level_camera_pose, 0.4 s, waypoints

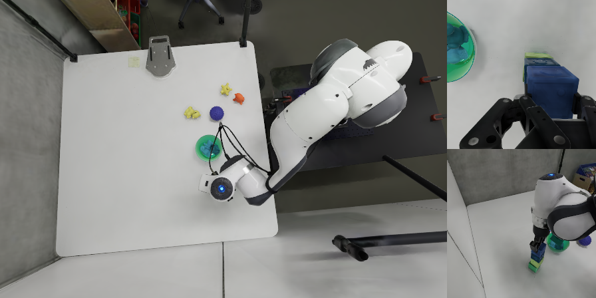R -4 933 -31, 0 100 0, 53 0 -85, 48. Camera 1131, 0 99 15, 100 0 0
R499733242500600500553500415048

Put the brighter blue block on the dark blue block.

R499733243501600500553500415008
